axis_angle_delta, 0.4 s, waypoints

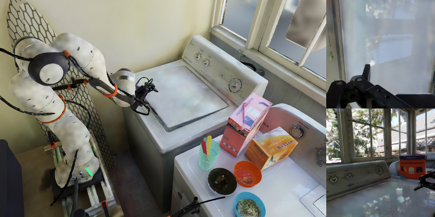R 480 136 67, 79 -1 -62, -62 -2 -79, 88. Camera 90 -729 899, 33 63 -70, 89 -46 0

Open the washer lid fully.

position: 1.7 0.3 9.3; rotation: 0.09 -0.99 0.06 11.4; gripper: 8.8
